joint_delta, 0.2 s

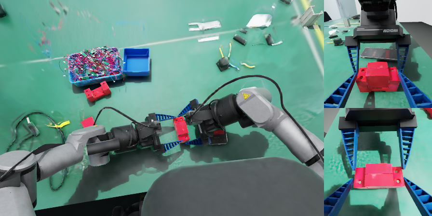R joints -27 -42 34 -84 92 -67 7, 310 -77 40, -10 68 -72, 99 15 1, 101. L joints -45 40 -89 -72 18 -37 66, 306 -42 61, 14 -96 -24, -99 -15 -1, 83. Camera 141 25 873, 30 -3 -95, -10 -99 0

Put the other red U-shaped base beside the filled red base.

R504469482477480483506501 L512572514415512535512518
